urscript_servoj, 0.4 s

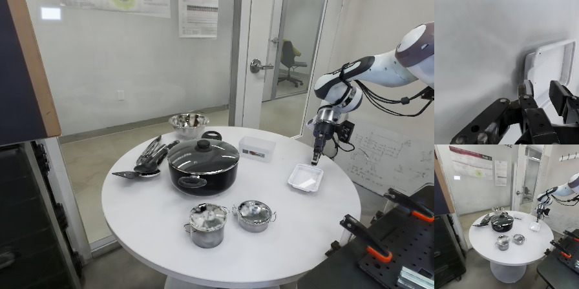R joints -51 83 30 -51 -7 85 -56, 506 -235 41, -36 69 -62, -27 56 78, 22. Camera 37 552 518, 74 -51 -45, -56 -83 3
servoj([-0.8845, 1.4555, 0.5184, -0.8892, -0.1219, 1.4836, -0.9859])
rq_move(187)

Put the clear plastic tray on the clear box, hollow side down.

servoj([-0.8347, 1.5643, 0.5218, -0.7066, -0.1142, 1.4102, -0.9907])
rq_move(186)
